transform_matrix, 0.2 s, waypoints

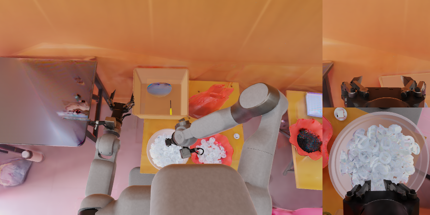R 314 -23 104, 9 20 -97, -28 95 17, 29. L 539 207 279, 96 -15 -26, -15 -99 1, 88. Camera 80 26 1328, 34 0 -94, -1 -100 0
right matrix: -0.957 -0.277 0.089 0.314 -0.254 0.945 0.205 -0.023 -0.141 0.173 -0.975 0.104; gripper: 0.029
left matrix: 0.253 -0.150 0.956 0.539 -0.031 -0.989 -0.147 0.207 0.967 0.008 -0.255 0.279; gripper: 0.088

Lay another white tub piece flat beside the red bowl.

right matrix: -0.955 -0.284 0.084 0.316 -0.263 0.944 0.199 -0.020 -0.136 0.168 -0.976 0.090; gripper: 0.030
